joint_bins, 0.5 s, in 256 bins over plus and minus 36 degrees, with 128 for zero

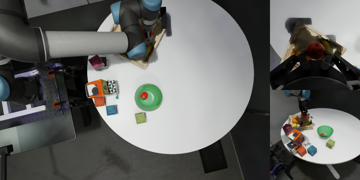R joints -178 -49 80 -120 -90 12, 711 158 120, 0 0 -100, -18 -98 0, 65. Camera 562 -201 990, 2 8 -100, 97 -22 0

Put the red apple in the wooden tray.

128 135 131 118 128 128 74
